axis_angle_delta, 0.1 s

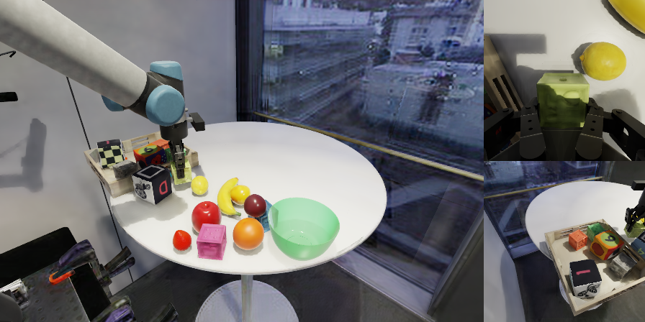R 500 120 64, -1 0 -100, -41 -91 0, 45. Camera 162 -475 452, 63 61 -48, 70 -72 0

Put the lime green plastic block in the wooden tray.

position: 0.3 0.1 1.9; rotation: 0.15 -0.94 0.29 0.5; gripper: 0.5
